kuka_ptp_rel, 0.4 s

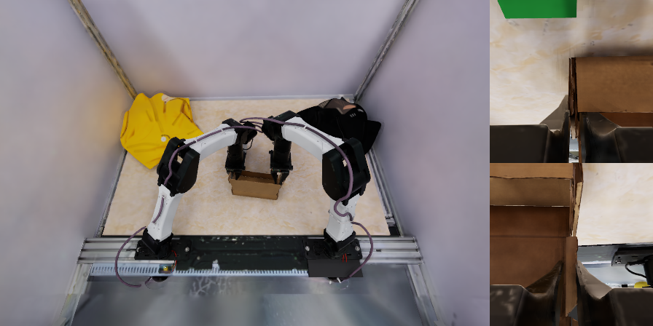R joints 31 111 89 -80 -8 36, 226 -121 102, -28 3 -96, -11 -99 0, 13. L joints -38 131 105 -72 4 -30, 274 47 32, -16 3 -99, -15 -99 0, 7. Camera -111 -19 855, 49 3 -87, 0 -100 -3

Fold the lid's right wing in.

R: PTP_REL {A1 0.00, A2 0.11, A3 0.00, A4 0.03, A5 -0.07, A6 -0.16}
R: GRIP(0.0)
L: PTP_REL {A1 0.00, A2 -0.01, A3 0.00, A4 0.08, A5 0.12, A6 0.02}
L: GRIP(0.0)
